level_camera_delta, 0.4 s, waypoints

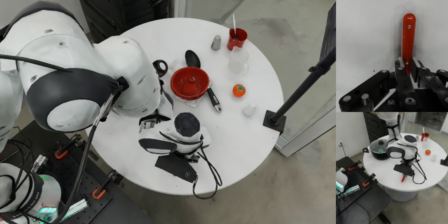R 49 935 266, 0 100 0, -90 0 43, 14. Camera 956, 0 89 45, 100 0 0

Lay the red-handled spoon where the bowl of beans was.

R462460539500500500486
